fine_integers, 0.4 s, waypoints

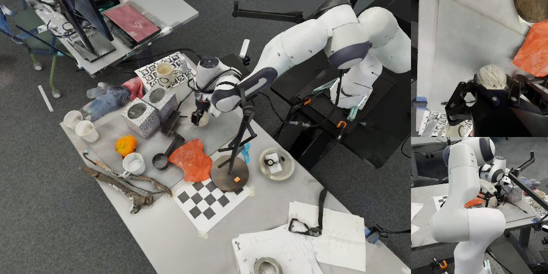R 597 -390 68, 14 -1 -99, 95 28 13, 78. Camera 1023 101 1128, -31 -34 -89, -73 68 0
59725,-38963,6769,18124,24199,1195,7833

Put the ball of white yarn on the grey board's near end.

53791,-42327,7348,14072,26855,1657,3747
